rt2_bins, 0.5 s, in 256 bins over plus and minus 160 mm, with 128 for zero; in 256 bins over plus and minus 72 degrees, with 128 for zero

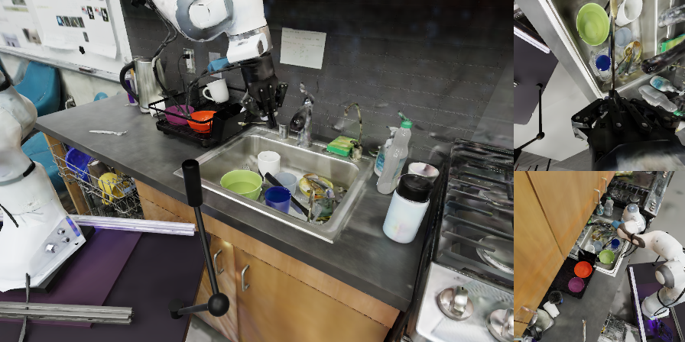R 586 151 367, 26 -1 -97, 78 59 20, 7. Camera 594 -501 644, -5 84 -54, 100 7 1

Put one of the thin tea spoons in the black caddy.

0 74 196 179 96 114 155 255
